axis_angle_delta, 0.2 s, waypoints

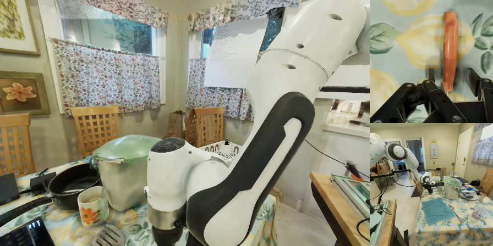R 591 287 14, 0 0 -100, -17 99 0, 44. Camera 454 524 481, 38 -88 -27, -92 -40 4

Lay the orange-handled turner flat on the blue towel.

position: -0.2 -0.1 0.1; rotation: -0.72 0.53 0.45 0.2; gripper: 4.4
